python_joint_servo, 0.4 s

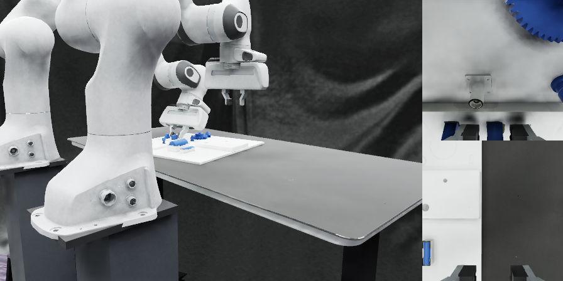R joints 8 2 8 -143 -1 146 52, 450 -121 169, 0 0 -100, 17 -99 0, 27. L joints 0 37 -5 -113 -5 116 35, 477 188 30, -56 -9 -83, 16 -99 0, 24. Camera -312 -802 235, 69 70 -18, 72 -70 0
right.servo_j([0.146, 0.042, 0.135, -2.502, -0.009, 2.542, 0.899])
right.gripper.move(0.027)
left.servo_j([0.002, 0.646, -0.087, -1.968, -0.093, 2.025, 0.603])
left.gripper.move(0.024)

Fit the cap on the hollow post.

right.gripper.move(0.028)
left.servo_j([-0.026, 0.502, -0.094, -2.079, -0.084, 2.174, 0.557])
